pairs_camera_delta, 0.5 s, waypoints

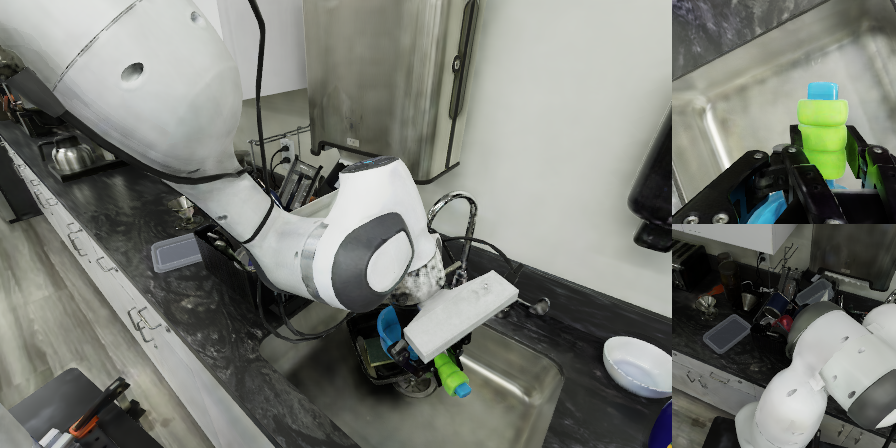R 167 223 506, 38 85 37, -86 47 -20, 35. Camera 597, -2 -86 -51

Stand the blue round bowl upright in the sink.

position x=+74 y=+139 z=+60 rotation rx=+1.2 ry=+0.3 rz=-0.7 grip=-35
